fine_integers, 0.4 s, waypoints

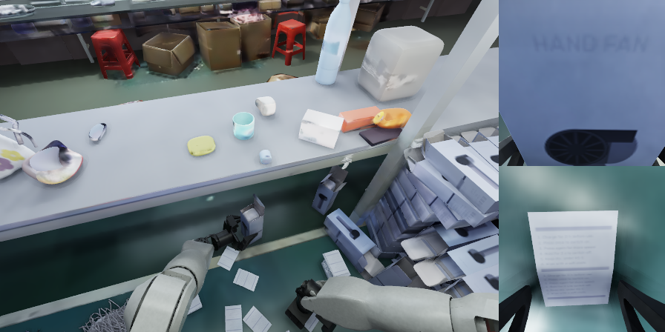R 343 -118 13, 1 0 -100, -71 71 0, 75. L 626 63 79, 52 -84 -18, -85 -53 1, 87. Base. Head 0 49. Camera 158 60 991, 66 0 -75, 0 -100 0
34297,-11778,1251,-11986,28959,-34,7474,62588,6267,7872,17723,-9809,14727,8746,0,0,0,-1,8505

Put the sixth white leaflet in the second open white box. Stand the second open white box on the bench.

34478,-11694,1066,-11924,28902,30,4851,62643,6241,7939,17778,-9838,14718,8190,-29,8,-2,0,8505
